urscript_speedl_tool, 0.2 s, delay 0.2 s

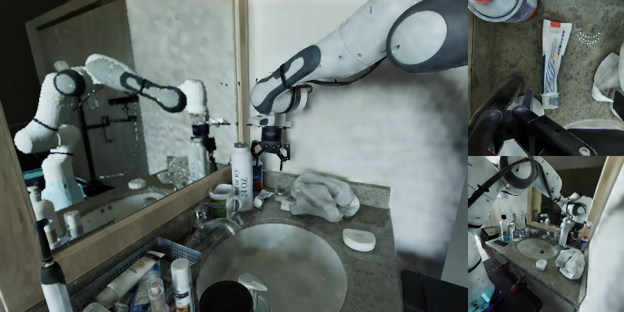R 125 278 828, -7 100 3, 94 7 -34, 88. Camera 414, -1 26 97, 100 4 0

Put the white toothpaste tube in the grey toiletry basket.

speedl(in_tool([0.000, 0.000, 0.000, 0.00, 0.00, 0.00]), a=5)
rq_move(0)
